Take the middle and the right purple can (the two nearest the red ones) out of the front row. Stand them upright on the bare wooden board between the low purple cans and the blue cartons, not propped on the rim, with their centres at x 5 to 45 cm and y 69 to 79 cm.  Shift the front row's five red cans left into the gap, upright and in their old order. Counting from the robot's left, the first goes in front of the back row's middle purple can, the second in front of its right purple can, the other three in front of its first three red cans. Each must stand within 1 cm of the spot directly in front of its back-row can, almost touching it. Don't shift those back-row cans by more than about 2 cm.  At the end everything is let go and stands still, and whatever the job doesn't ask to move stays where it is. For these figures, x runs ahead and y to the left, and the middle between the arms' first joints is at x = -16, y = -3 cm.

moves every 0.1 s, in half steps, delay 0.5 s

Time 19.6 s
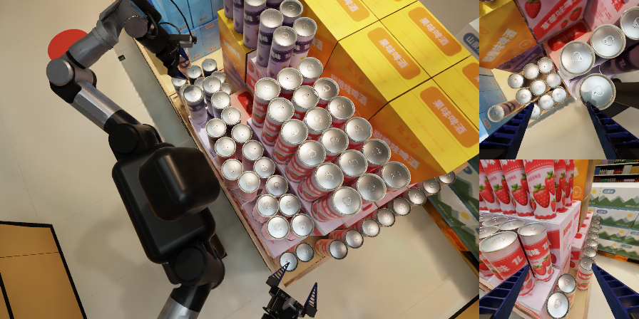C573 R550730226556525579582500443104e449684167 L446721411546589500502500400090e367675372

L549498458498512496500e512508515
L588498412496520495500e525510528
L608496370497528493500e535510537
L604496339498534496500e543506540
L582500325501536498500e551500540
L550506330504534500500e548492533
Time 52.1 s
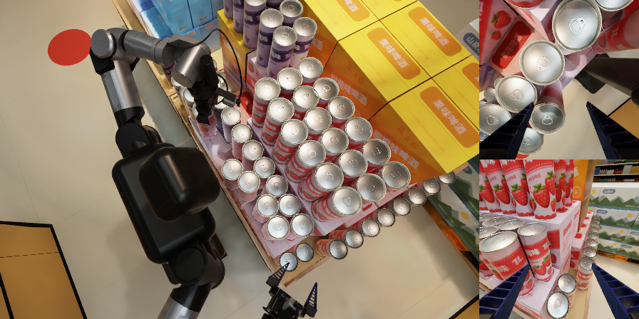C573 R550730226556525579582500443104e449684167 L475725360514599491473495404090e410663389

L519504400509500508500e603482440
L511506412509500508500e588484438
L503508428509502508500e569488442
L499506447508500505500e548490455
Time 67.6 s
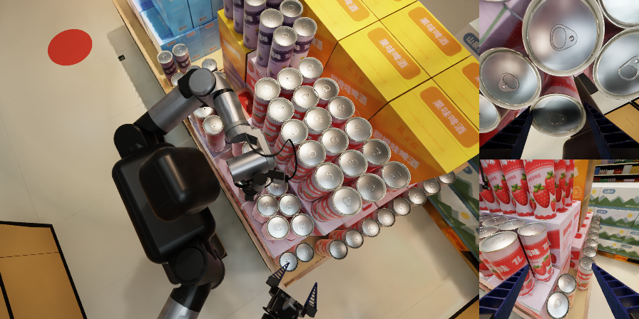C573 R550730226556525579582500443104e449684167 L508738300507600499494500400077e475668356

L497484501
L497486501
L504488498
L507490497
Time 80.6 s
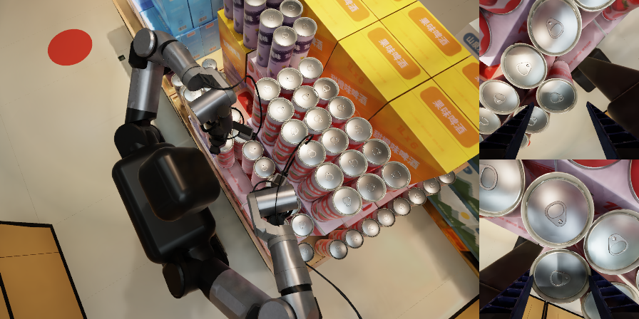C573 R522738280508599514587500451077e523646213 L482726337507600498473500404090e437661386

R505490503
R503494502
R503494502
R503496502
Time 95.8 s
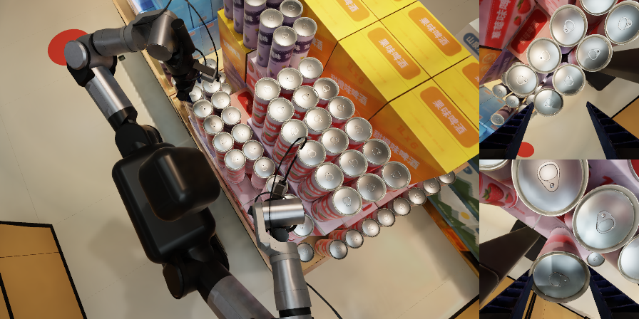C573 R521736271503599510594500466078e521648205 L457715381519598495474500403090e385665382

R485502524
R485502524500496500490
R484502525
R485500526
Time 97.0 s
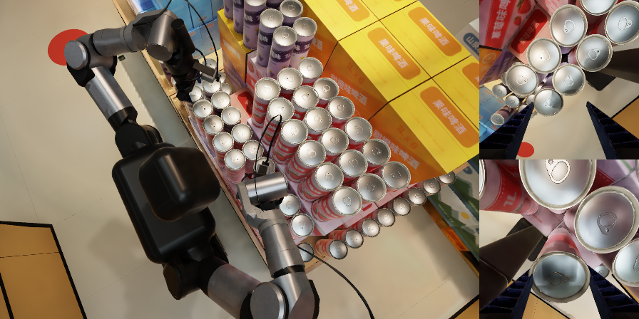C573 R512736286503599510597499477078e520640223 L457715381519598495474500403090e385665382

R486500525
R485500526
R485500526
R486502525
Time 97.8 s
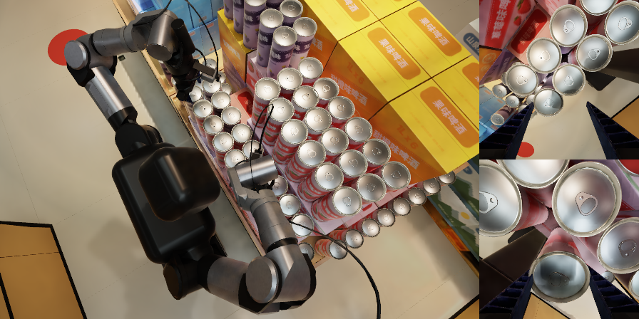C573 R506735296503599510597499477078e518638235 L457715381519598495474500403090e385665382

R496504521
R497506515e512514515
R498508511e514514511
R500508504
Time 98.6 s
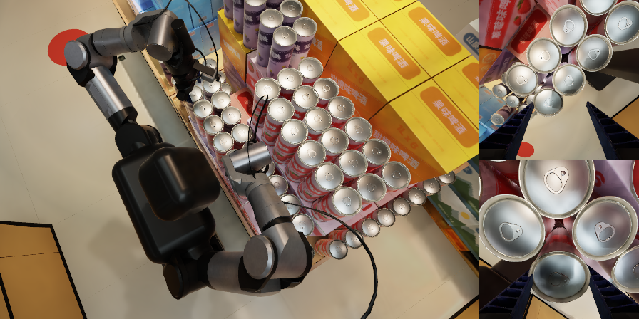C573 R503737304503599510597499477078e518639244 L457715381519598495474500403090e385665382

R501502498499500502514
R501504498499502502511
R502506494
R500504496
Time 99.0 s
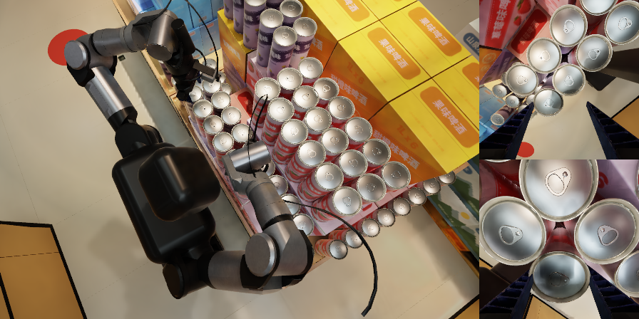C573 R503737305503599511597499477078e518639245 L457715381519598495474500403090e385665382

hold
hold
R501490498
R501478498
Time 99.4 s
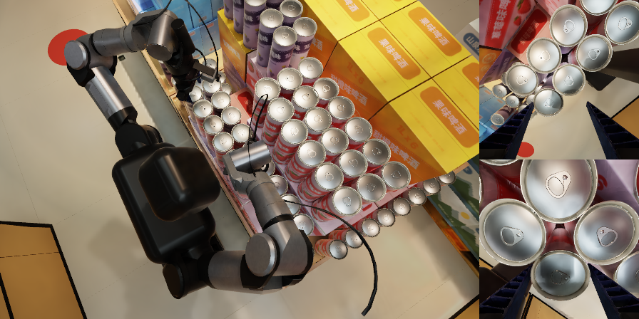C573 R503737305503599511597500477090e518639245 L457715381519598495474500403090e385665382

R501470503
R500468504
R501468506
R501468506
R500468504
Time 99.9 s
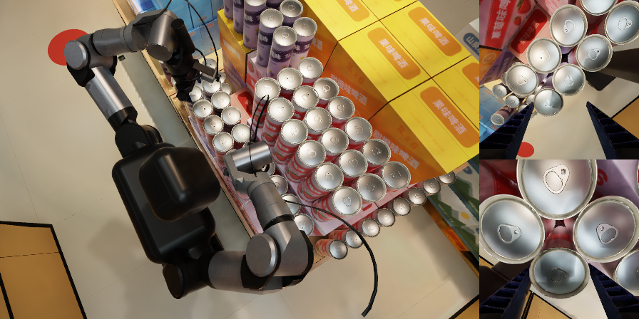C573 R503736304502600509597500477090e518639244 L457715381519598495474500403090e385665382

R501466503
R502466504
R501468506
R500468504
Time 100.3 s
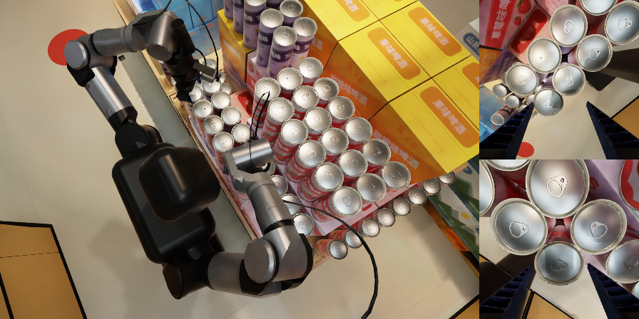C573 R503730304502600509597500477090e517638242 L457715381519598495474500403090e385665382

R501468503
R501480503
R500492504
R501496503
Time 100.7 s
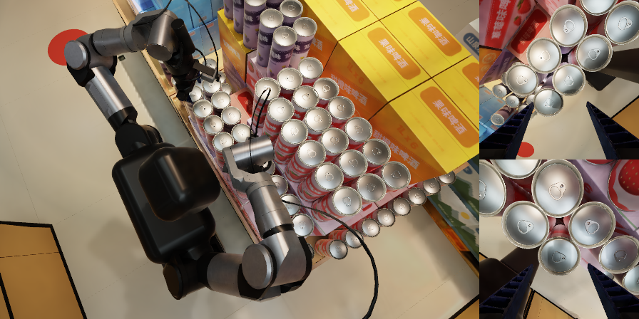C573 R503724304502600509597500477090e517637241 L457715381519598495474500403090e385665382

R501496503
hold
hold
hold
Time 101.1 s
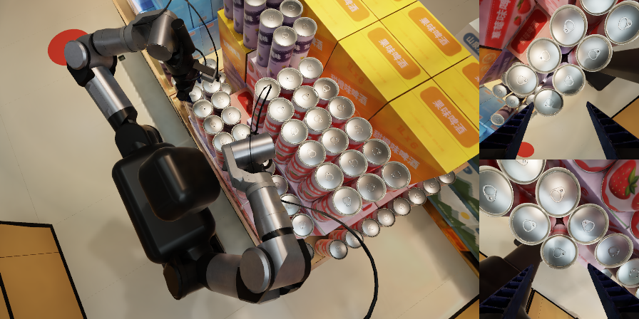C573 R503721304502600510597500477090e516636240 L457715381519598495474500403090e385665382

hold
hold
hold
hold
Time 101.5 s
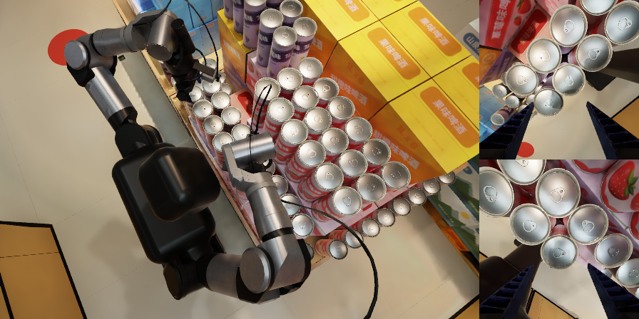C573 R503720304502599510597500477090e516636240 L457715381519598495474500403090e385665382

hold
hold
hold
hold
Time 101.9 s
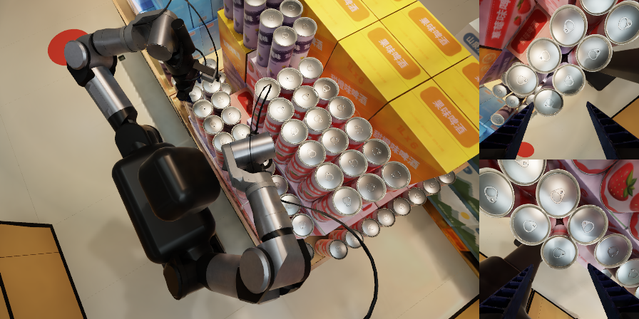C573 R503720305502599510597500477090e516636240 L457715381519598495474500403090e385665382

hold
hold
hold
hold
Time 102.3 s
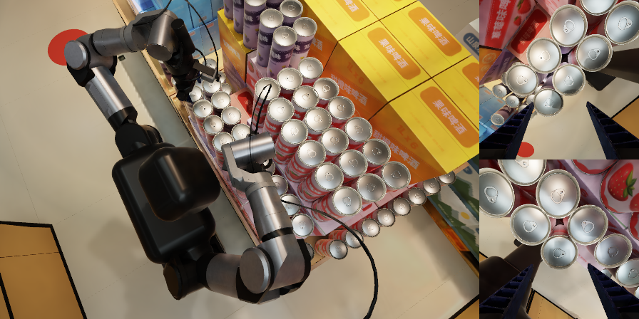C573 R503720305502599510597500477090e516636240 L457715381519598495474500403090e385665382

done
